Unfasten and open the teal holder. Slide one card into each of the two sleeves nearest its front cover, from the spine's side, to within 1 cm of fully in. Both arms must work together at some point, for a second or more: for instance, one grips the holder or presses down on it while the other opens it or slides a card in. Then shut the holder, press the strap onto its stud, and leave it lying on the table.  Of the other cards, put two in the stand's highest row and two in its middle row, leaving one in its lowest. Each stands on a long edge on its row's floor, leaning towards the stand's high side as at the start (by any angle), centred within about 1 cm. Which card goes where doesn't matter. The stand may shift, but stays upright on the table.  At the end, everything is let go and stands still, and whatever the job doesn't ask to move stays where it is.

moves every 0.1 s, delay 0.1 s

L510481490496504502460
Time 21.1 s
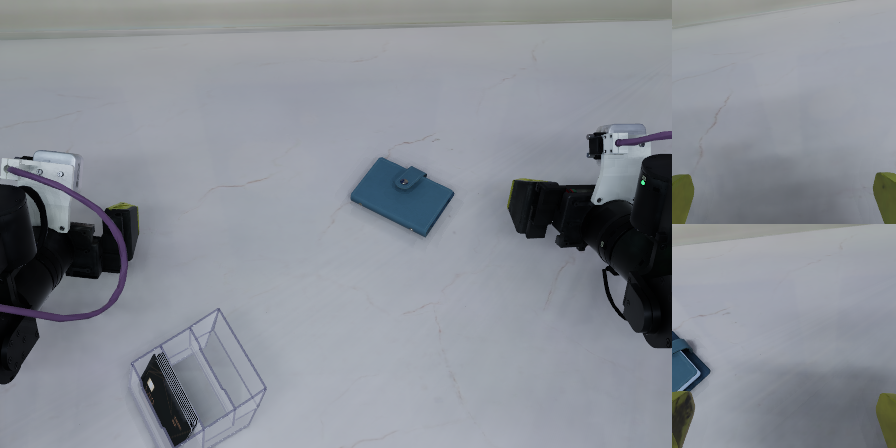C555 R564658378478543587597516516095 L428661370503542591599509493096

L520461479492508504460
L528452473489512506460
L530457472487515508477
L526490468479516511487
L523514463472518513500
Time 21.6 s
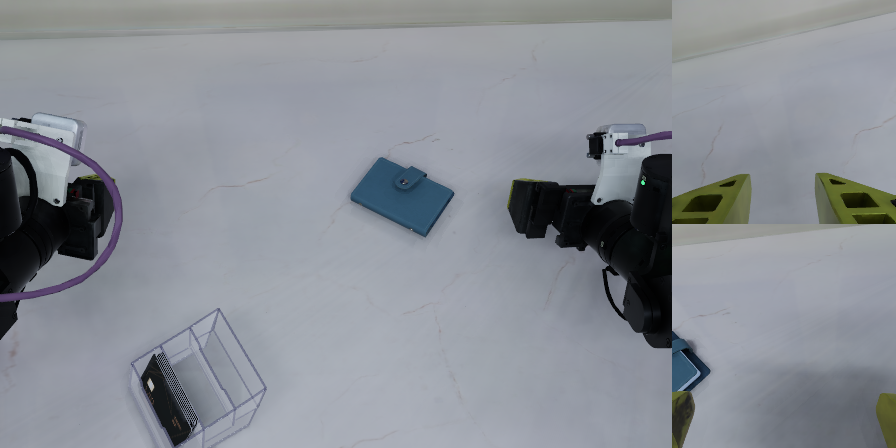C555 R564658378478543587597516516095 L436643365511544589598512482035

L524518462472520513500
L527510464475521511500
L529503464478522510500
L529501464479523509500
L527501464479522509500
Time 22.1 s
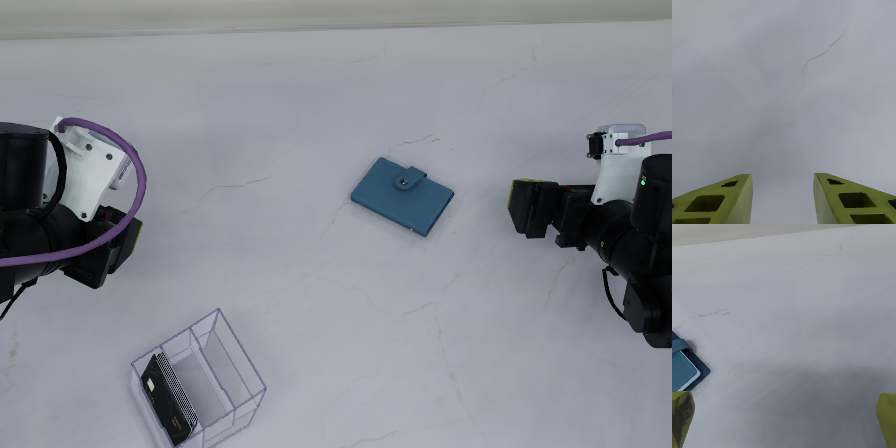C555 R564658378478543587597516516095 L445647354519570568589516458034

L527504464478522510500
L527506463477522510500
L526506462477522510500
L524504461477522509500
L523503461478522509500
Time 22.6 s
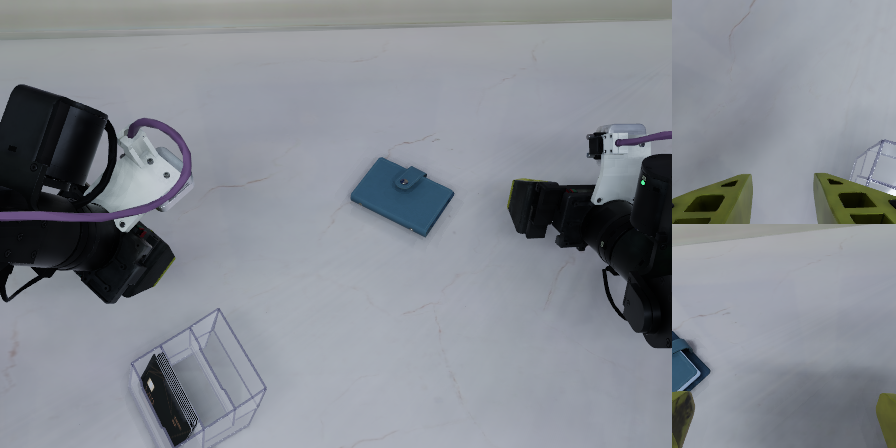C555 R564658378478543587597516516095 L455647344524586545574513434034

L522504462477521509500
L519505463478520509500
L513504470482515507500
L508507474487510504500
L505508479491506501500
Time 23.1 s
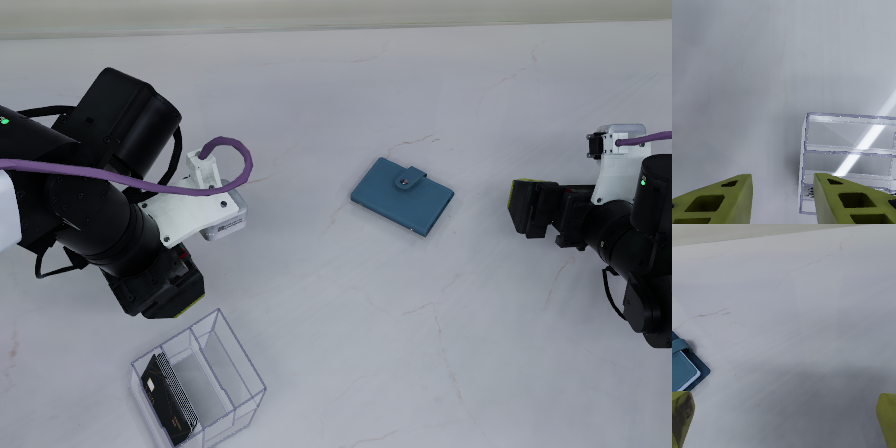C555 R564658378478543587597516516095 L463649336521596521558505419034

L506508482494505500500
L505511483494504500500
L504513483494503500500
L504511486495502499500
L506510489496502499500
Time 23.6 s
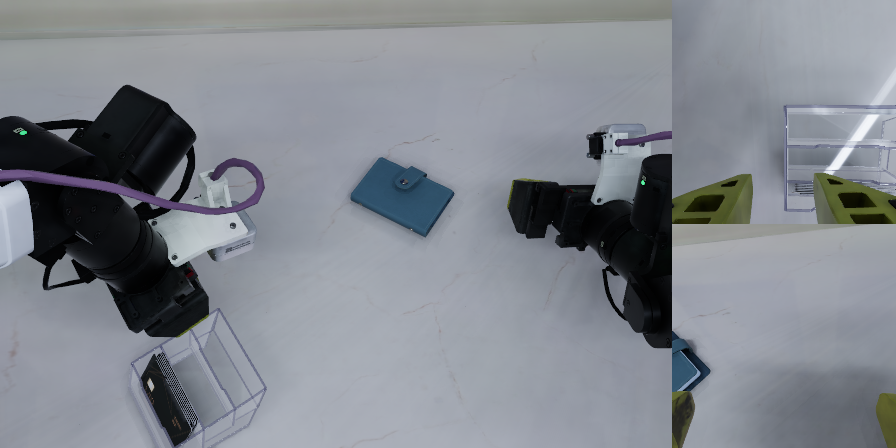C555 R564658378478543587597516516095 L464652332520597516555503416034

L507508490497502498500
L506506492497501498500
L505504493497500498500
L504502493497500498500
L504502493497500499500
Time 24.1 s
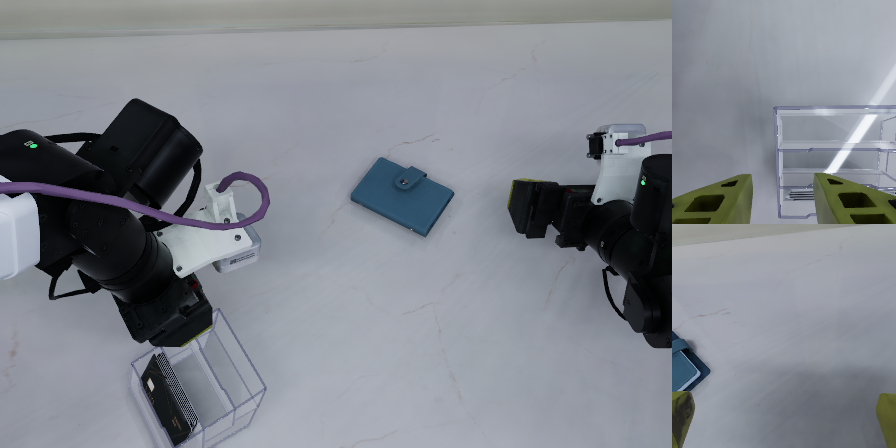C555 R564658378478543587597516516095 L465654331520597516554503416034

L503502492496500499500
L503502492496500499500
L502502493496500499500
L501502494497500499500
L500502495
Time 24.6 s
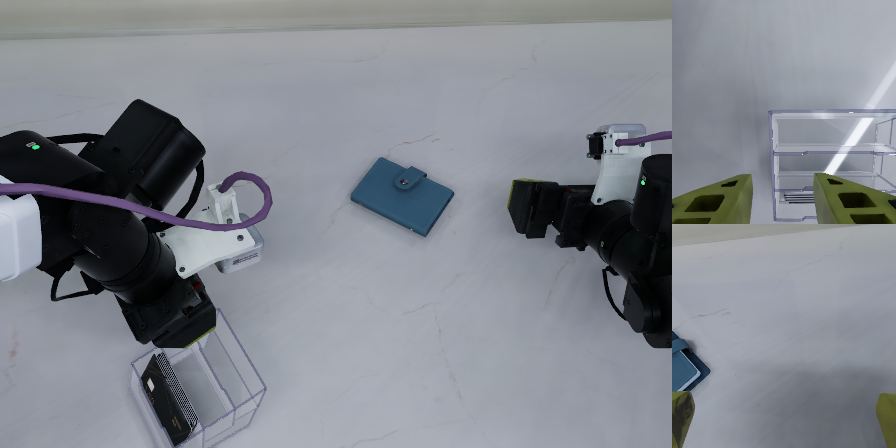C555 R564658378478543587597516516095 L466654331521597515554502416034

L499502496
L499501497
L499501498
hold
L501508502
L504515507500501501500
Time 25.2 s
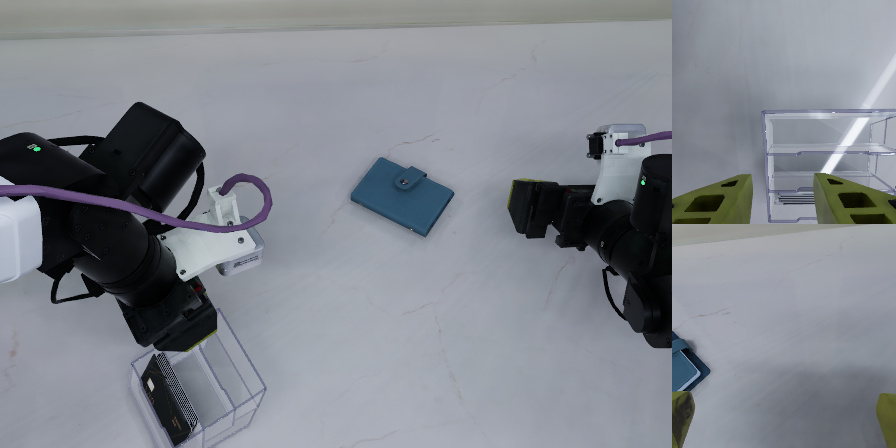C555 R564658378478543587597516516095 L466654330522597514554500416034

L505521510
L507522513501502500500
L507514513503502498500
L507510512504502498500
L506508511504502498500
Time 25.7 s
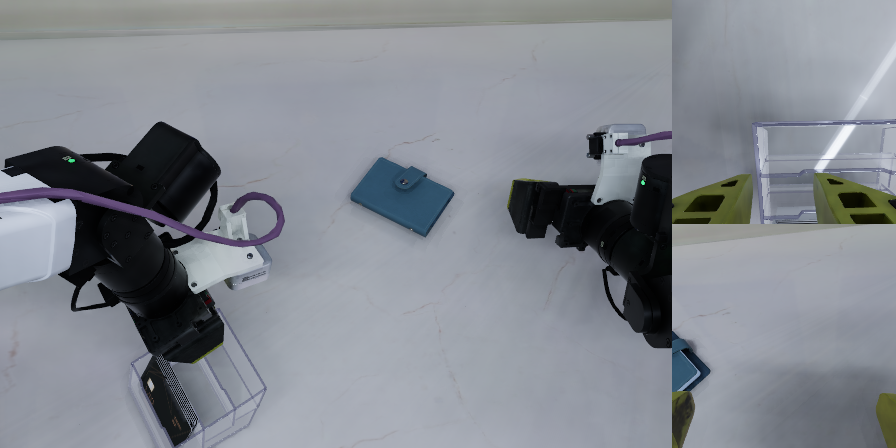C555 R564658378478543587597516516095 L467662330519598509554498416034

L504510510504502498500
L504508508503502498500
L503507508503502498500
L504506509504502498500
L503508508504502499500
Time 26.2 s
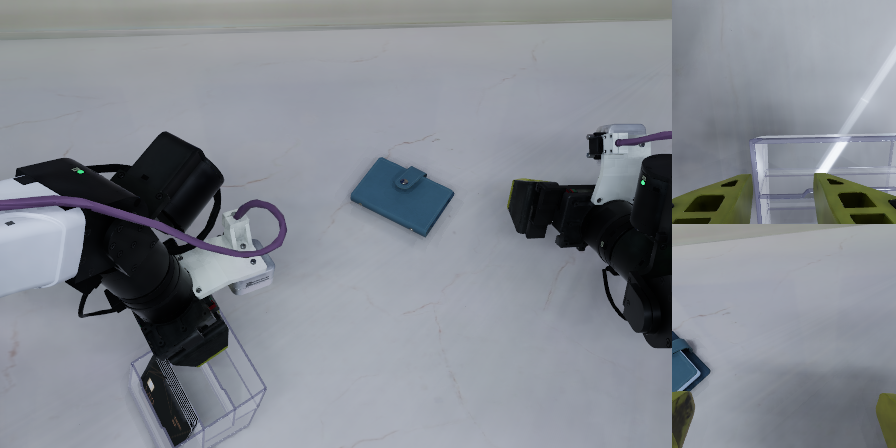C555 R564658378478543587597516516095 L467665331520597510554498416034

L502509508503502499500
L502506508503502499500
L502504507503502499500
L501502506503501500500
L501501506503501500500
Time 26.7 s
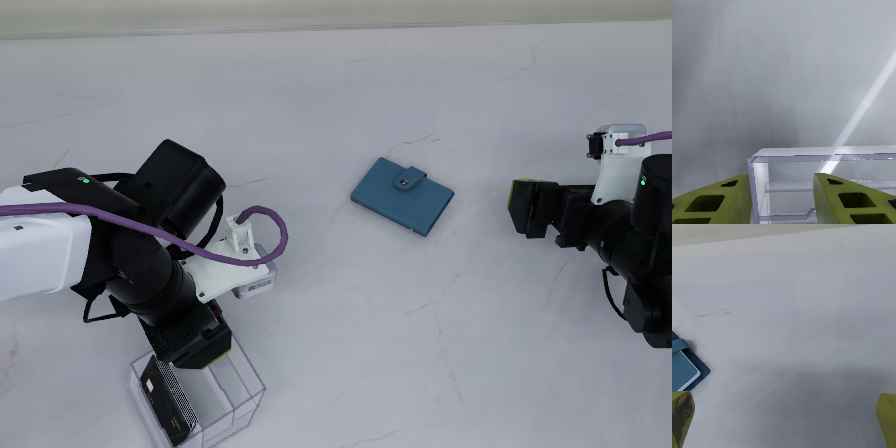C555 R564658378478543587597516516095 L468667331521597511553498416034

L501501506
L500501506
L500501506
L500500505
L499500504
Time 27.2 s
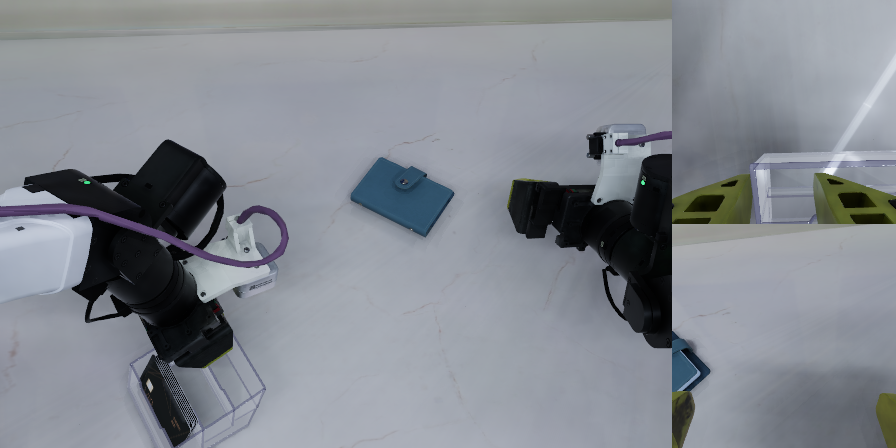C555 R564658378478543587597516516095 L468668332522597512553498415034

L499500503
L498500502
L498500501
hold
hold
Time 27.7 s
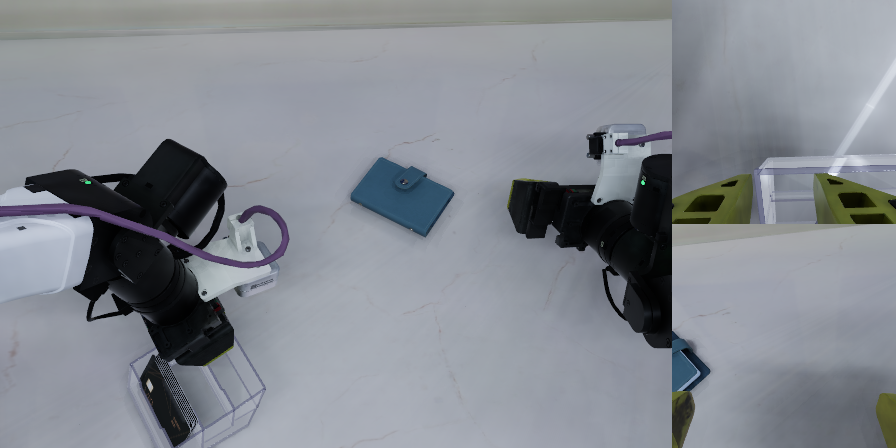C555 R564658378478543587597516516095 L468668333521597513552500415034

hold
hold
L500500500500500500495
L500500500499500500495
L500500500499500500490
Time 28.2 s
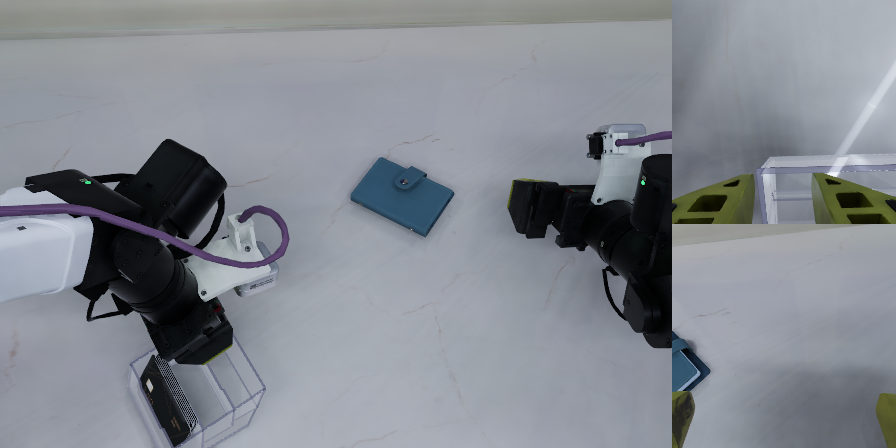C555 R564658378478543587597516516095 L468668333521597513552500415031

L500500499499500500490
L501499499500501500490
L500499499500501500490
L500499499500500500490
L500499500499500500492
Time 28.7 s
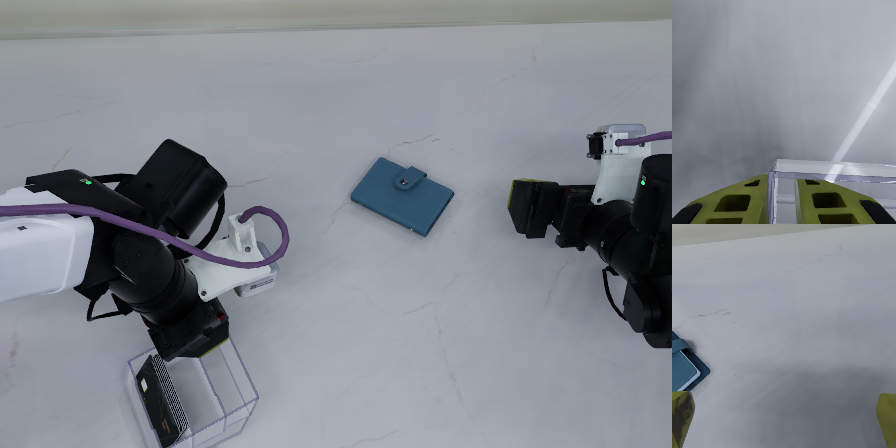C555 R564658378478543587597516516095 L468668333521597513552500415013

L500499499499500500495
L500499500500500499495
L502499500
hold
hold
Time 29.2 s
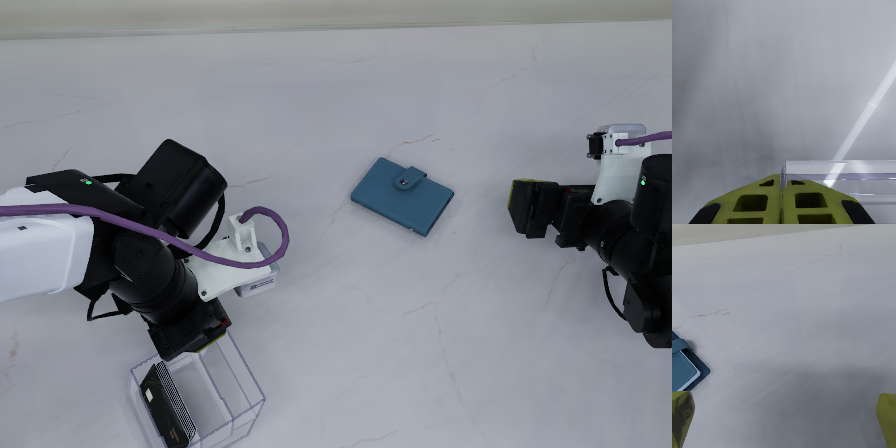C555 R564658378478543587597516516095 L468668333521597513552500414002

hold
L500499500499500500505
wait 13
L508496497501503499500
L515493495501506499500
L527493490501512499500
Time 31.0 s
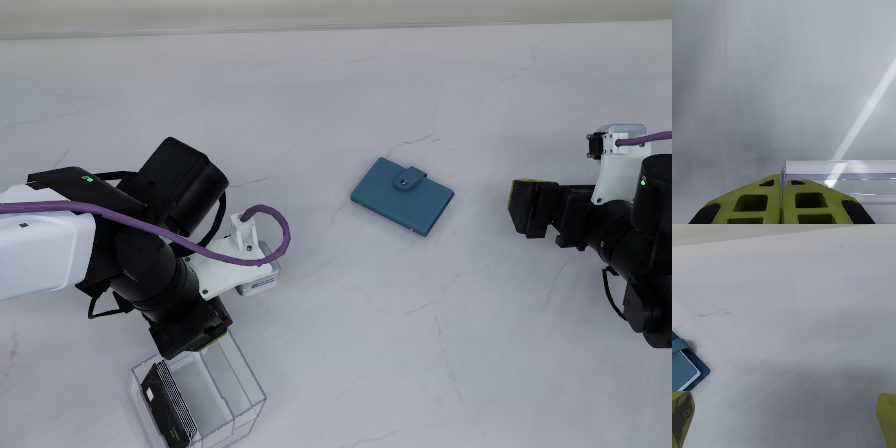C555 R564658378478543587597516516095 L469667333521597512551500414002

L538495485500518500500
L529500487499514500500
L529502485499515501500
L530502484500516501500
L525501488500513500500
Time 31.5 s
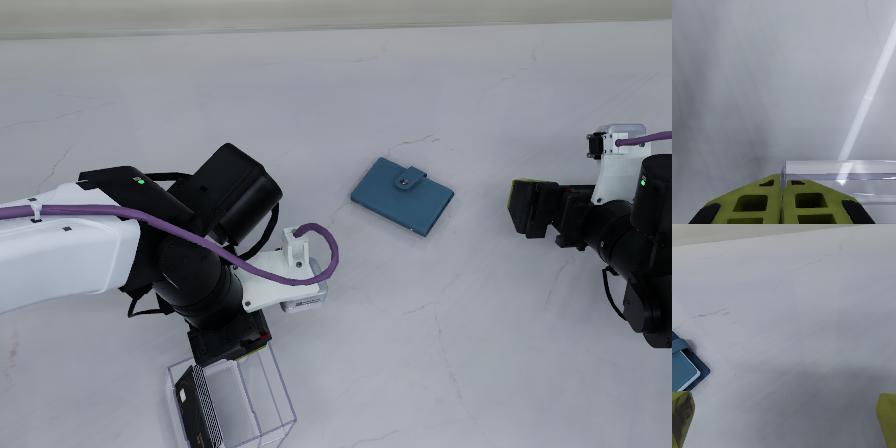C555 R564658378478543587597516516095 L481666329524597508534499406002

L529501485500515500500
L531501484500516500500
L525501489501513500500
L530501484500515500500
L529501483500515501500
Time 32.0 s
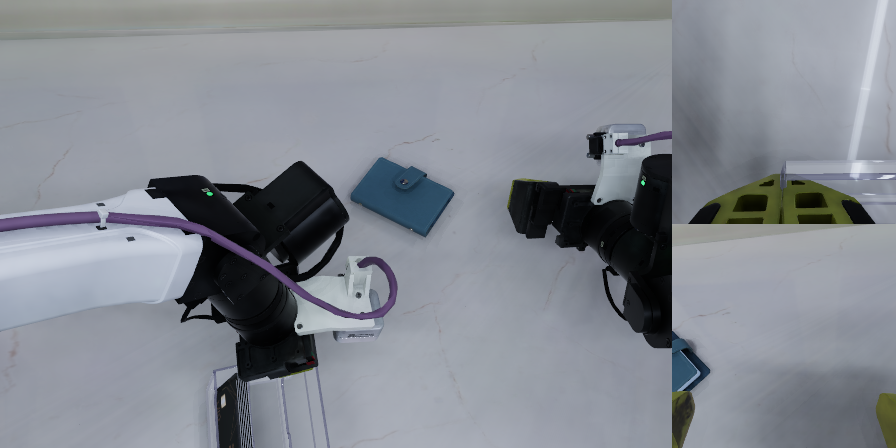C555 R564658378478543587597516516095 L493666324525597503515499401002

L525501487500513501500
L524501484500513500500
L518502485500512501500
L518502486500511501500
L518502486500511501500
